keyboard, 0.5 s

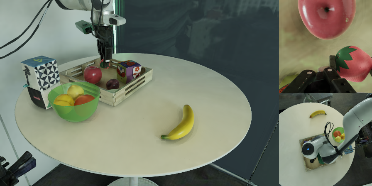R -146 294 789, -2 100 -1, -46 0 89, 48. Camera 368, 2 49 87, 100 -3 0

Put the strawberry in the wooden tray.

> f21 x41
